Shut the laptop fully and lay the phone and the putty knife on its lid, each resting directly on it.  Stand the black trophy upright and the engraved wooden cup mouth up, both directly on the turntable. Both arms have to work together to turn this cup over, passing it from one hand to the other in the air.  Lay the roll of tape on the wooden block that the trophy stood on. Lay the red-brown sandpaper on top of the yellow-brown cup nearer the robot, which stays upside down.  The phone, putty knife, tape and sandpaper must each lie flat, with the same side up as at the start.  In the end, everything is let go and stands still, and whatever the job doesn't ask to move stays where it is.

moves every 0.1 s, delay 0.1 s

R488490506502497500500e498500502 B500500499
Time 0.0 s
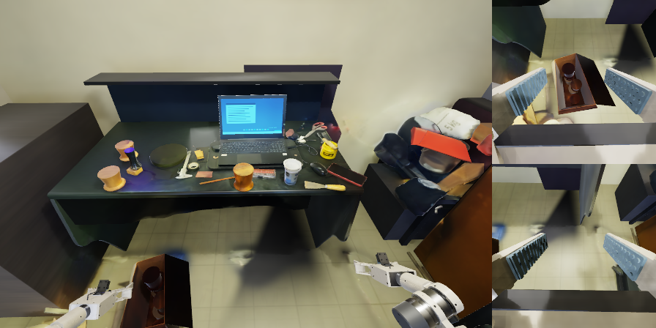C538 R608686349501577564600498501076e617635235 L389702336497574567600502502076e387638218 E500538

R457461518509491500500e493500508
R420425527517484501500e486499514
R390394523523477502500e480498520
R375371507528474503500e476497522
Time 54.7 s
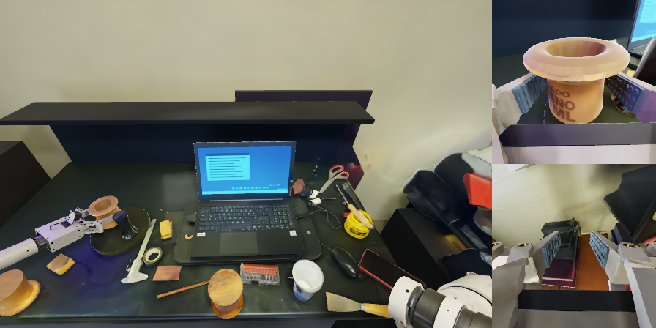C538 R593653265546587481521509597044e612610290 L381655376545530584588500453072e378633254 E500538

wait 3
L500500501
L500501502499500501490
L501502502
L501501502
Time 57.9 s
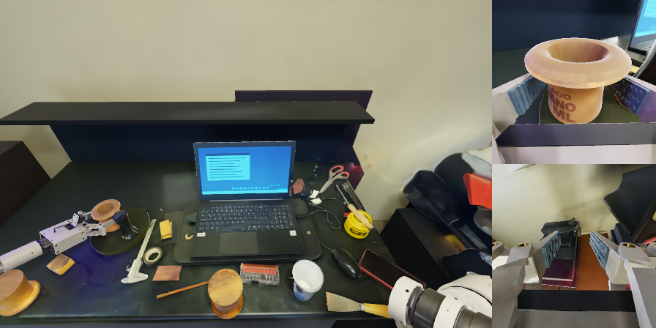C538 R593653265546587481521509597044e612610290 L381658376545531584588500453075e378633254 E500538

L493496489
L494496489
L496497492
L495496492
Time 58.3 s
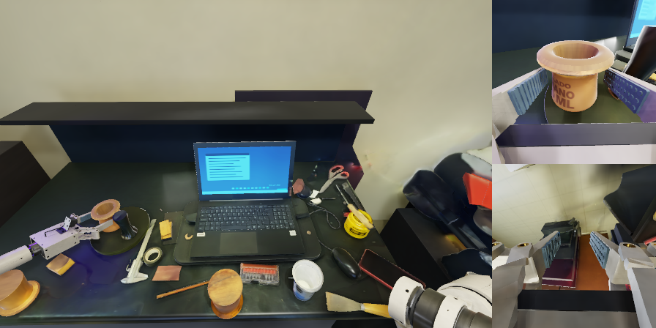C538 R593653265546587481521509597044e612610290 L379656372545531584588500453075e377634251 E500538

L494495490
L494494490
L494494490
L495496493
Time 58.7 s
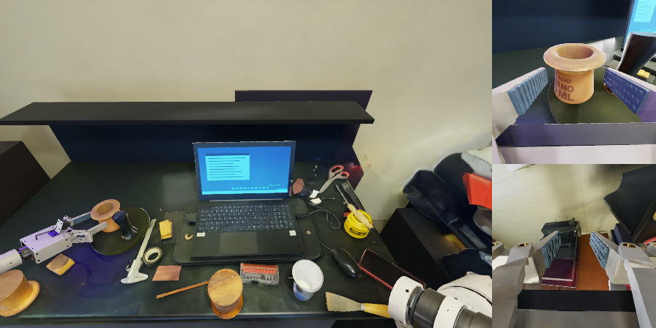C538 R593653265546587481521509597044e612610290 L377654367545531584588500453075e376635248 E500538

L496484493
L495471491
L497458495
L499448500
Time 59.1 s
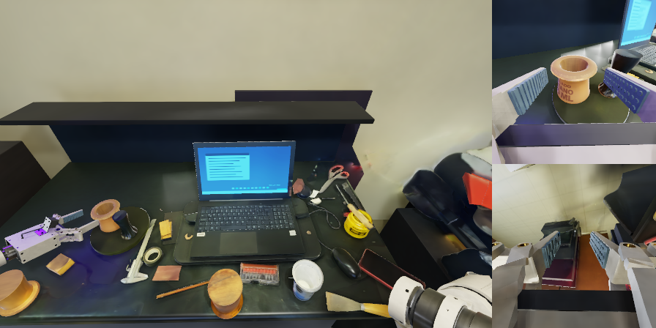C538 R593653265546587482521509597044e612610290 L375644364545531584588500453075e374634247 E500538

L499445501
L499446501
L500469501
L500492501
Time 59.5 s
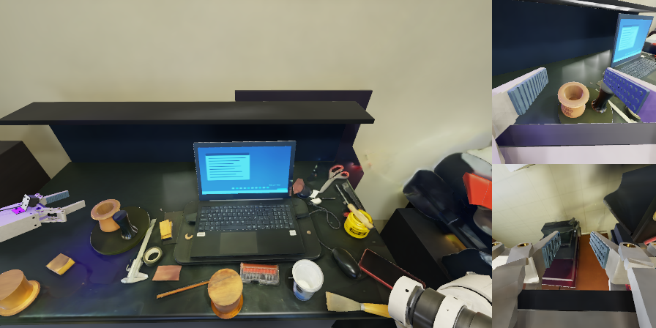C538 R593653265546587482521509597044e612610290 L375622364545531584588500453075e370631251 E500538

hold
hold
L504501500500501500500e500500501
L514504502498504500500e500498504
L526508504496507501500e500496510
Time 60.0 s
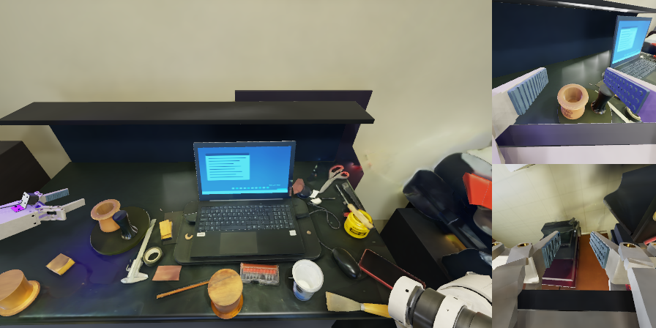C538 R593653265546587482521509597044e612610290 L377623364546532583587500451075e369630253 E500538

L538511505495510502500e500494514
L549514503493513503500e500492517
L556517500491515505500e501490521
L559519496491517507500e502488524
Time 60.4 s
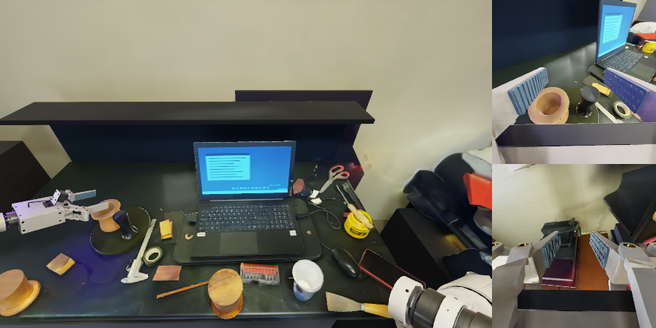C538 R593653265546587482521509597044e612610290 L398630366560544567576497435075e369626260 E500538

L560522491490518509500e502486525
L557525486489518511500e503484526
L551527481490518513500e504482526
L543528478490518516500e505481526
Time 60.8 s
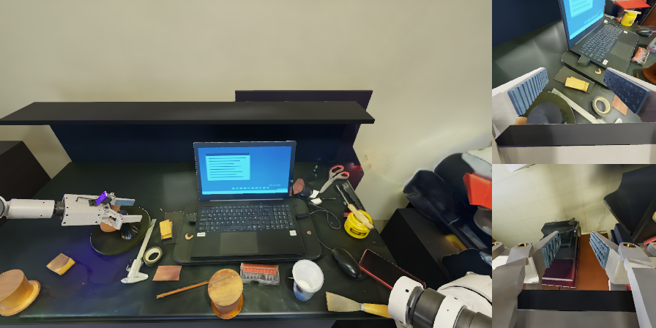C538 R593653265546587481521509597044e612610290 L423641361566563541556495417075e370619272 E500538

L533528476491517518500e506479526
L523527476492515519500e506479524
L513527476493514520500e506479522
L502524480495512520500e506480519
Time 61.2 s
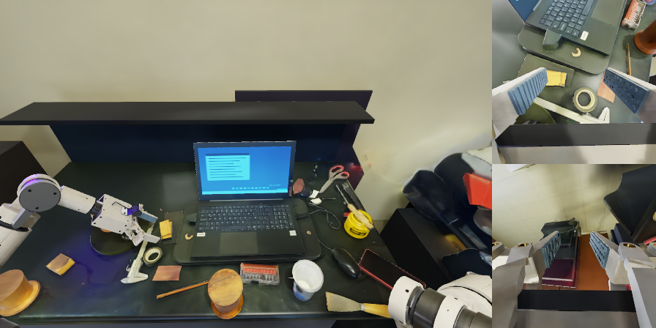C538 R593653265546587482521509597044e612610290 L434652351554582518538496408075e372612281 E500538

L495522483496510520500e506480517
L491517487497508519500e506482515
L487513491498507517500e506484513
L487509494499506513500e505487509
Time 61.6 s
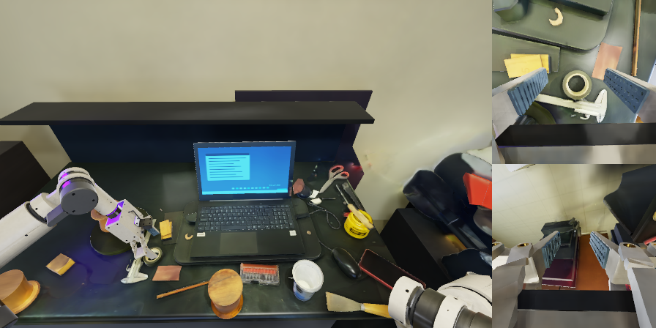C538 R593653265546587482521509597044e612610290 L430662344526596505524499403075e375603288 E500538

L489506496499504510500e503491506
L493503498500501506500e502494504
L498500500e500498501
hold
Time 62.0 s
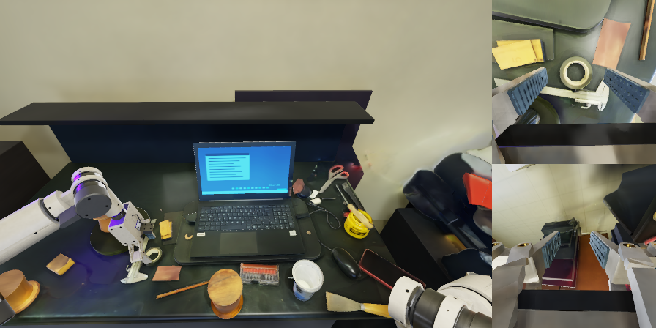C538 R593653265546587482521509597044e612610290 L427664343517598504521500402075e376600291 E500538

hold
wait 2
L499506500
L499512499
L499514498
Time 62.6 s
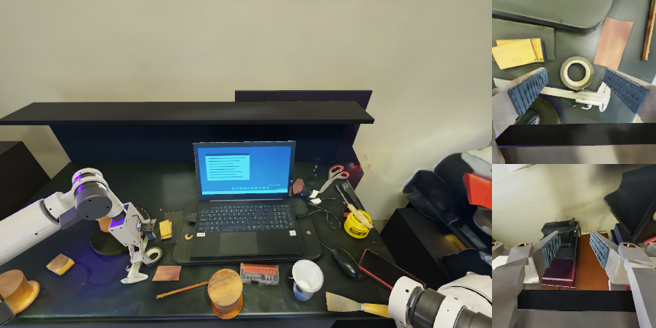C538 R593653265546587482521509597044e612610290 L427666343517598504521500402075e376601290 E500538

L499514499
L499515499
L500513498
L500507499499501500460
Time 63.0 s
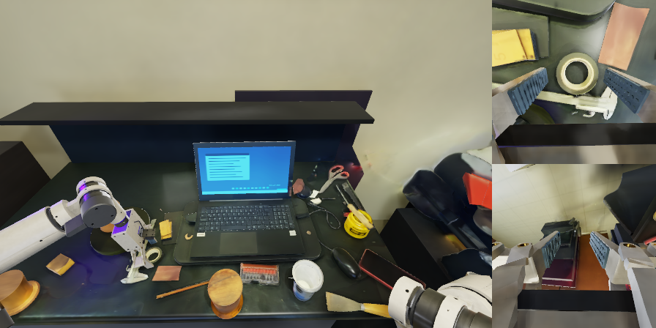C538 R593653265546587482521509597044e612610290 L427671342517598504521500402075e376604289 E500538

L500502499499501500460
L500499500500500500460e502504498
L500500500500500500460
L501501500500501500460
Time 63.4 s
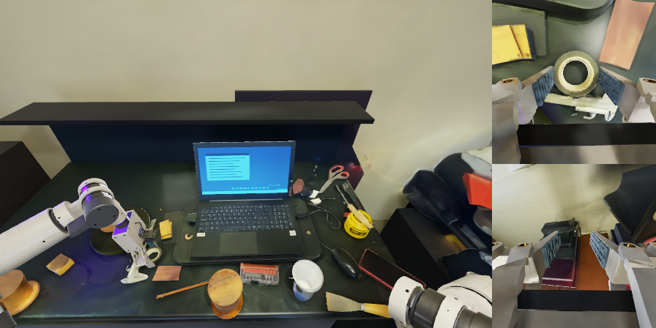C538 R593653265546587482521509597044e612610290 L427672342517598503520499402057e377604289 E500538

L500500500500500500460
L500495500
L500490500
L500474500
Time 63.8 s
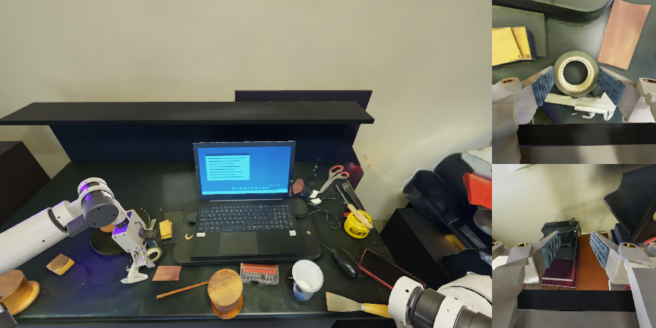C538 R593653265546587482521509597044e612610290 L427671342517598503520499402057e377604289 E500538

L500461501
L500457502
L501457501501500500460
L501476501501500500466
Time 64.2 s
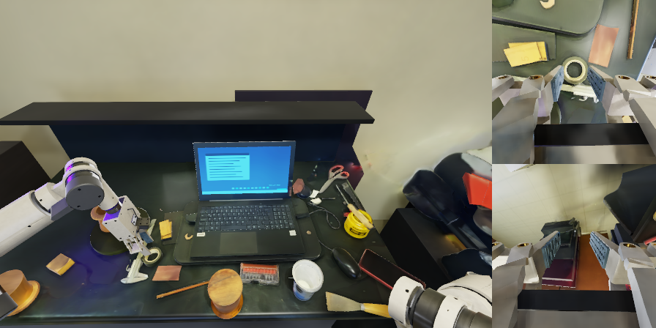C538 R593653265546587481521509597044e612610290 L427652342517599503521499402018e376597292 E500538

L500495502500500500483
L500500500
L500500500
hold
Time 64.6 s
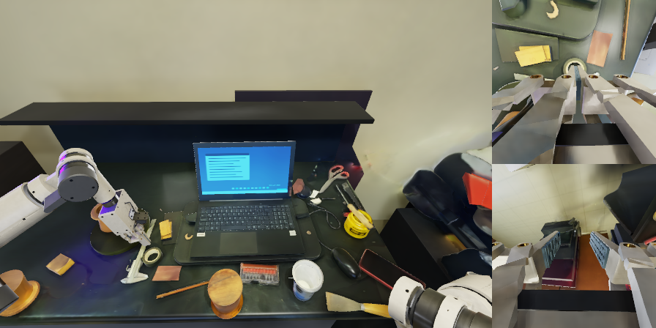C538 R593653265546587482521509597044e612610290 L427651342517599503521499402000e376595293 E500538

hold
L500505500500500500540
L500510500500500500540
L500510500500500500540
L500509500500500500540
L500508500500500500534
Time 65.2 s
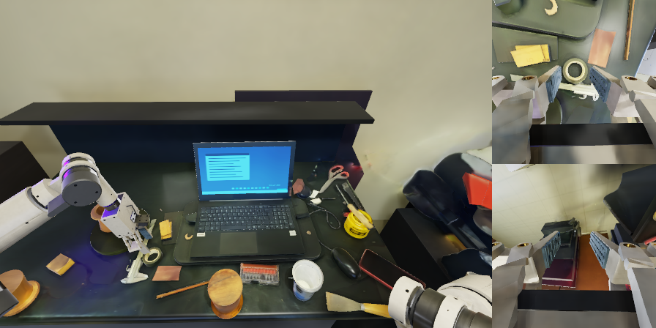C538 R593653265546587482521509597044e612610290 L427655342517598503521500402053e376597292 E500538

L499507500500500500522e504509497
L499506500500500500508e505509497
L501506500
L500505500
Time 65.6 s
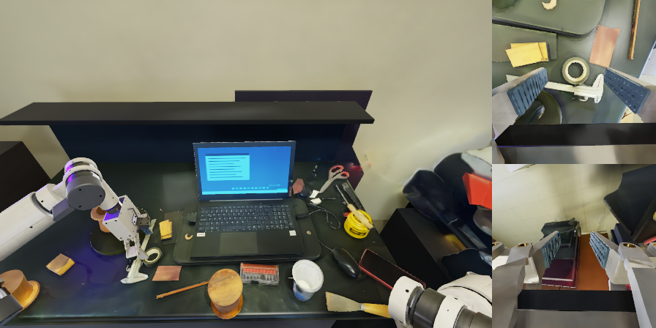C538 R593653265546587482521509597044e612610290 L427658342517598503521500402075e377600291 E500538

L500505500
L500505500
L500504500
L500504500
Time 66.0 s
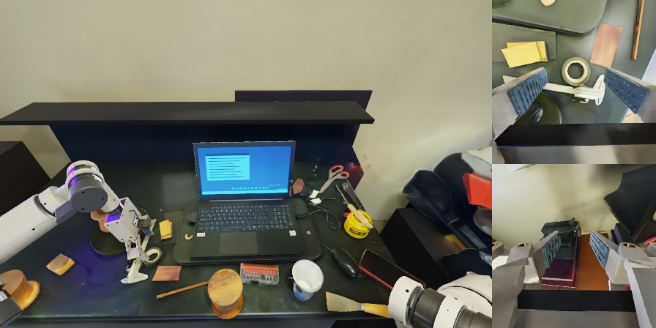C538 R593653265546587482521509597044e612610290 L427659342517598503521500402075e377601291 E500538

L500504500
L500503500
L500503500
L500503500
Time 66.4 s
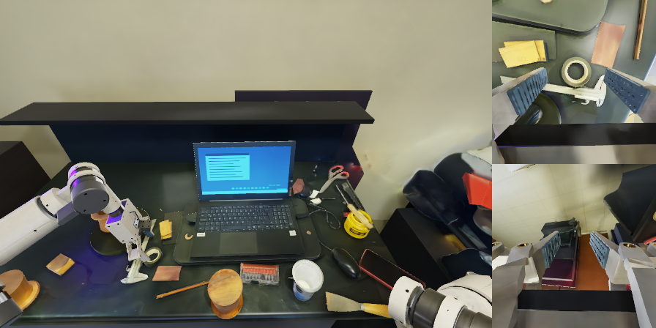C538 R593653265546587482521509597044e612610290 L427661342517598503521500402075e378601291 E500538

L500503500
L500502500
L500502500
L500503500e503505498
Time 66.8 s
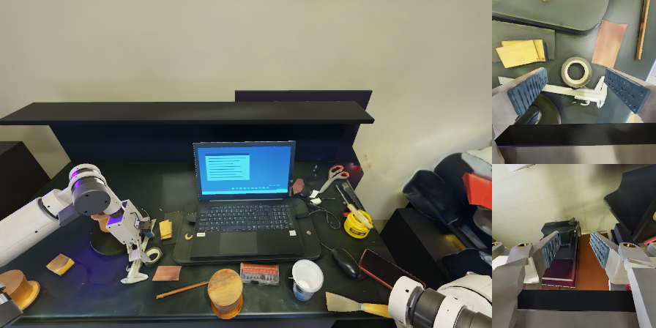C538 R593653265546587482521509597044e612610290 L427662342517598503521500402075e378602290 E500538

L499503500e503506498
L500503500
L500503500
L500502500
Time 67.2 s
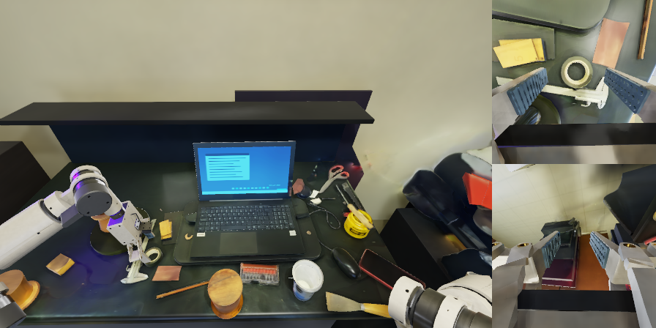C538 R593653265546587482521509597044e612610290 L427663343517598503521500402075e379603290 E500538

L500502500
hold
hold
hold
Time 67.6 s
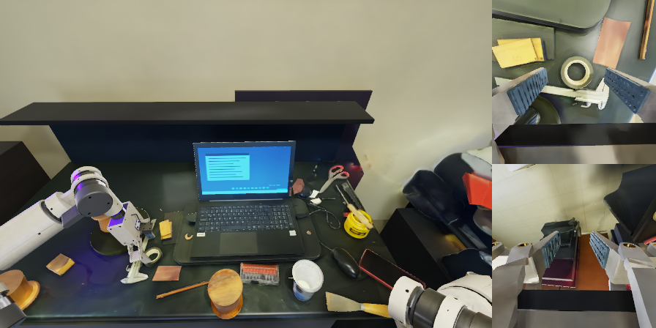C538 R593653265546587482521509597044e612610290 L427663343517598503521500402075e379604289 E500538

hold
L500506499
L499512499
L499514498
L499514498
L499514499
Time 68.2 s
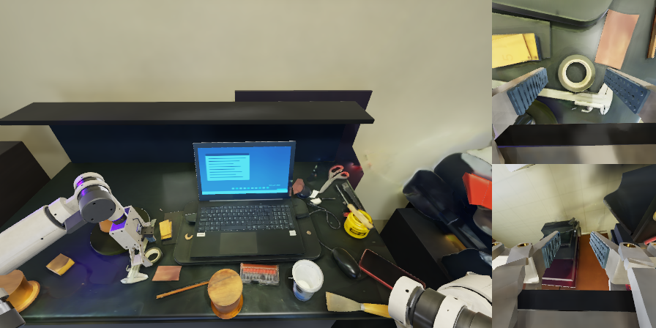C538 R593653265546587482521509597044e612610290 L427669342517598503521500402075e379606288 E500538

L500513499
L500508499
L500502499500501500460
L500500499501501500460
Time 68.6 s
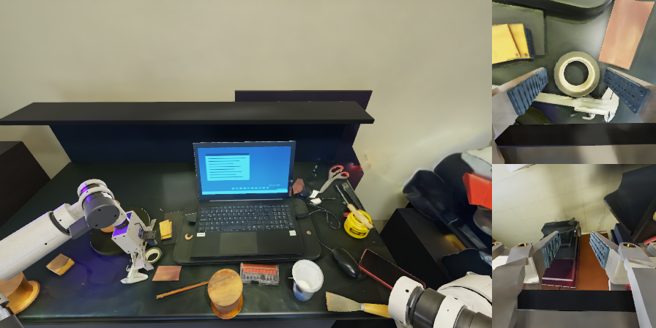C538 R593653265546587482521509597044e612610290 L427672342517598503520500402067e378608287 E500538

L500500500500500500460
L499500500500499500460
L499500500500500500460
L500501500500500500460
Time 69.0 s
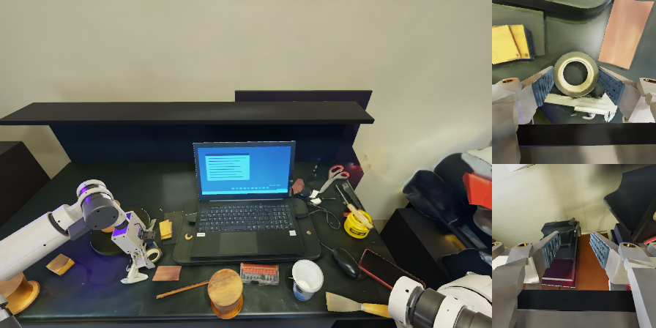C538 R593653265546587482521509597044e612610290 L427672342517598504520500402057e378608287 E500538

L500495500
L500490500
L500475501
L500461500
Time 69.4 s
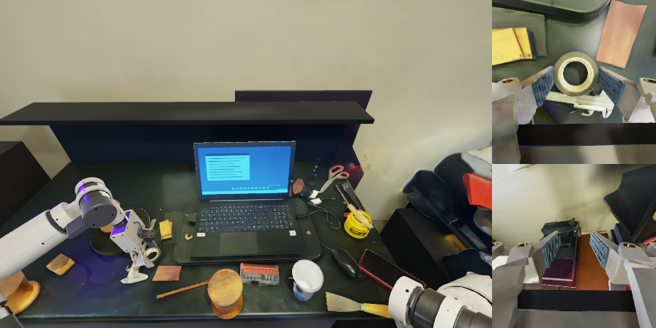C538 R593653265546587482521509597044e612610290 L427667341517598503520500402057e378605288 E500538

L500456501
L500456502
L501476502
L501494501
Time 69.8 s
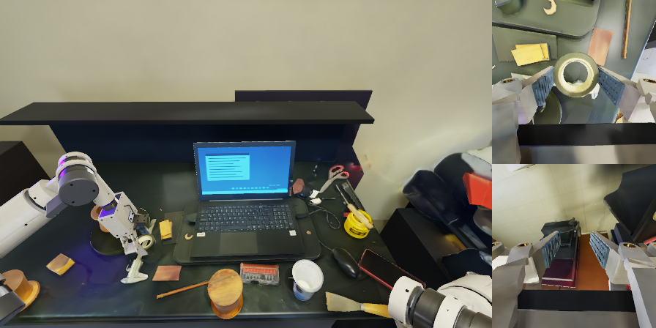C538 R593653265546587482521509597044e612610290 L426652342517598504520500402057e378599292 E500538

hold
hold
L473491499497496502490e487492500
L425472493493489506490e464476498
L420466491493488506490e461473496
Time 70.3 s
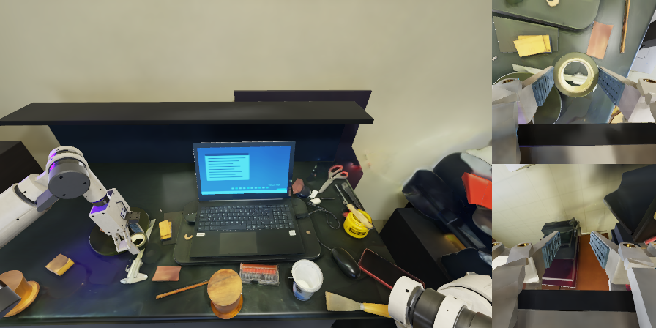C538 R593653265546587481522509597044e612610290 L412646339513599499527495404057e373595292 E500538

L464482497497494502490e483487497
L493496500
hold
hold
